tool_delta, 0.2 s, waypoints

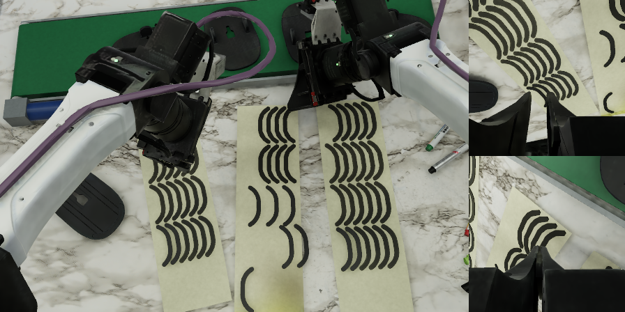R 23 803 427, -67 70 24, 72 55 42, 0. L -147 737 304, 9 98 19, 94 -1 -34, 17. Camera 852, -9 92 38, 100 9 0

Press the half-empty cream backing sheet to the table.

R489506518507499497500 L502536516507505482501
